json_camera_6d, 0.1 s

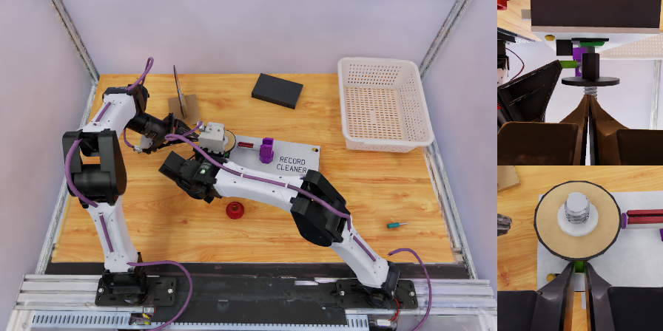R -85 -23 988, 18 -55 81, 98 16 -11, 9. L -149 -74 994, 73 35 59, 2 -87 49, 0. Camera 974, 0 -50 -87
{"right": {"position": [-0.085, -0.023, 0.988], "rotation": [0.068, -0.817, -0.573, 0.980, 0.161, -0.114], "gripper": 0.009}, "left": {"position": [-0.149, -0.074, 0.994], "rotation": [-0.679, 0.345, 0.648, 0.021, -0.873, 0.487], "gripper": 0.000}}

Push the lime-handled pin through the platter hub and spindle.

{"right": {"position": [-0.085, -0.029, 0.991], "rotation": [0.061, -0.823, -0.565, 0.982, 0.150, -0.113], "gripper": 0.000}, "left": {"position": [-0.149, -0.074, 0.994], "rotation": [-0.679, 0.345, 0.648, 0.021, -0.873, 0.487], "gripper": 0.000}}
